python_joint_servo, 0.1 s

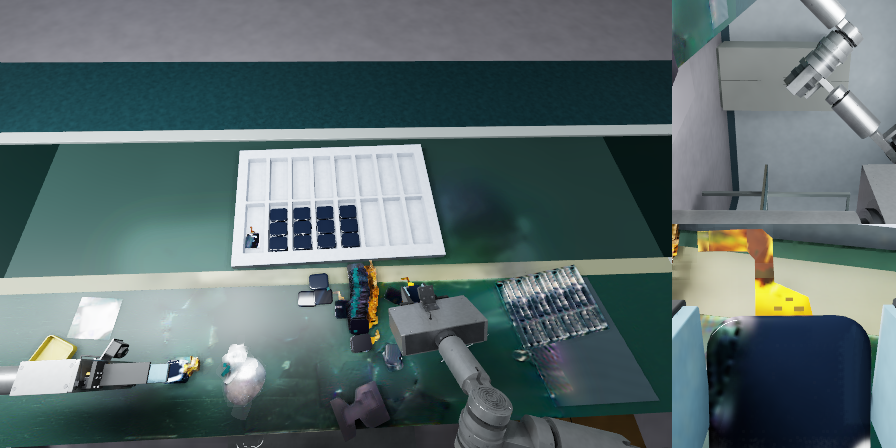R joints 133 -77 7 90 2 -73 -104, 490 -206 97, 68 7 -73, 13 -99 3, 37. L joints -101 -69 94 -73 -111 92 7, 351 274 190, 1 -100 -1, 0 -1 100, 59. Camera 342 -12 770, 43 -4 -90, -3 -100 3
right.servo_j([2.320, -1.335, 0.125, 1.563, 0.038, -1.268, -1.815])
right.gripper.move(0.037)
left.servo_j([-1.755, -1.211, 1.643, -1.266, -1.931, 1.605, 0.127])
left.gripper.move(0.059)

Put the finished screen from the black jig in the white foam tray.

right.servo_j([2.293, -1.252, 0.158, 1.544, -0.056, -1.184, -1.752])
right.gripper.move(0.035)
left.gripper.move(0.060)
